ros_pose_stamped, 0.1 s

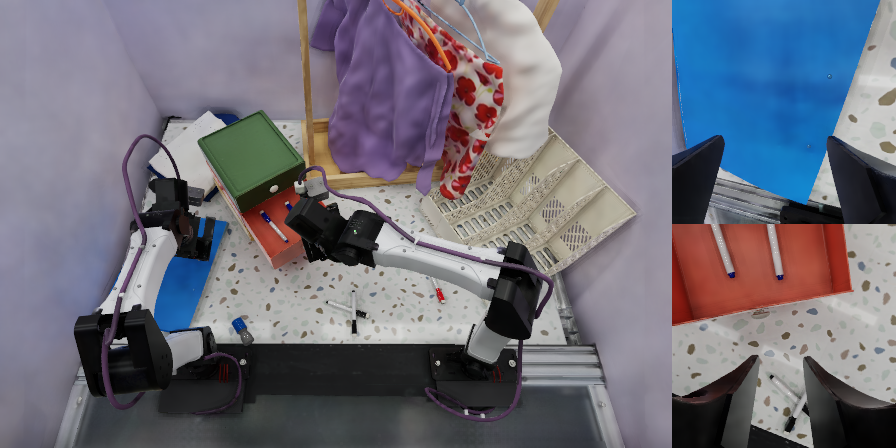R 229 46 182, 62 27 -74, 39 -92 0, 39. L 236 380 109, 36 28 -89, 0 -96 -30, 86. Camera -167 11 968, 49 0 -87, 0 -100 0
right_pose: {position: {x: 0.2292, y: 0.0455, z: 0.1821}, orientation: {x: -0.914, y: -0.187, z: -0.352, w: 0.073}}
right_gripper: {position: 0.0393}
left_pose: {position: {x: 0.2362, y: 0.3798, z: 0.1092}, orientation: {x: -0.972, y: 0.028, z: -0.183, w: 0.147}}
left_gripper: {position: 0.0859}

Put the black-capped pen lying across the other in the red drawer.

right_pose: {position: {x: 0.2063, y: 0.0157, z: 0.1667}, orientation: {x: -0.922, y: -0.123, z: -0.364, w: 0.044}}
right_gripper: {position: 0.0400}
left_pose: {position: {x: 0.2362, y: 0.3797, z: 0.1091}, orientation: {x: -0.972, y: 0.028, z: -0.182, w: 0.146}}
left_gripper: {position: 0.0868}
